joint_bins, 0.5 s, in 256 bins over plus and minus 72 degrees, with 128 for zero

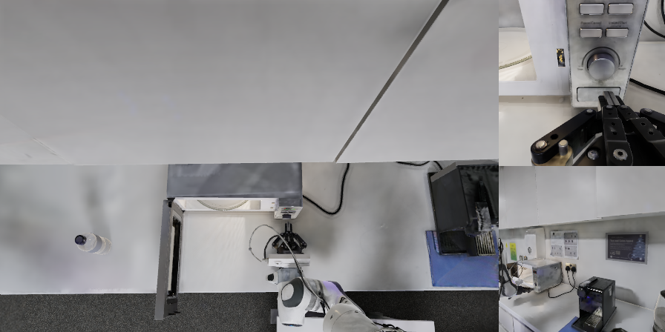R joints 16 3 27 -150 -128 125 -24, 482 272 57, 95 2 -30, 3 -100 1, 0. Camera 270 402 1532, 28 1 -96, 3 -100 0

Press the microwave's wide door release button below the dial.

128 129 127 129 127 128 128 0
